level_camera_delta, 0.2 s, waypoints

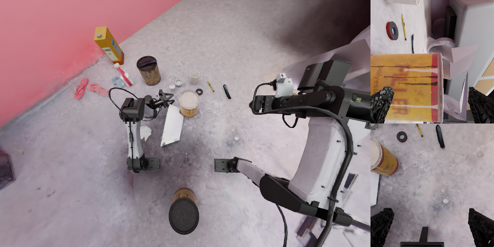R 329 420 207, 1 90 44, 100 1 -3, 94. L -114 727 427, 90 5 43, 6 -100 -1, 93. Camera 907, -2 96 29, 100 2 0

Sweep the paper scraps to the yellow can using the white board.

R500500500 L485498508499501500501
